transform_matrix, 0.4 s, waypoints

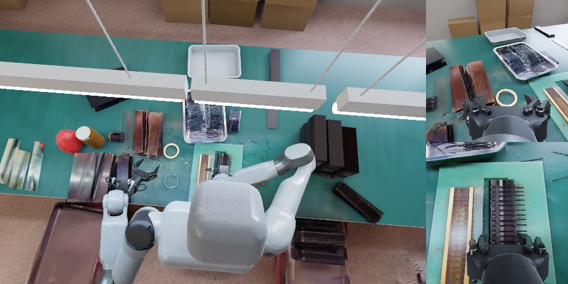R 289 -45 39, 30 0 -95, 1 -100 0, 64. L 294 326 208, 78 -23 -58, -28 -96 1, 89. Camera 32 -9 1386, 32 2 -95, 8 -100 1
right matrix: 0.953 0.011 0.303 0.289 0.011 -1.000 0.003 -0.045 0.303 0.001 -0.953 0.039; gripper: 0.064
left matrix: 0.558 -0.283 0.780 0.294 -0.159 -0.959 -0.234 0.326 0.815 0.007 -0.580 0.208; gripper: 0.089

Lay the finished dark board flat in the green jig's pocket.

right matrix: 0.952 0.015 0.306 0.289 0.014 -1.000 0.005 -0.043 0.306 -0.001 -0.952 0.039; gripper: 0.052
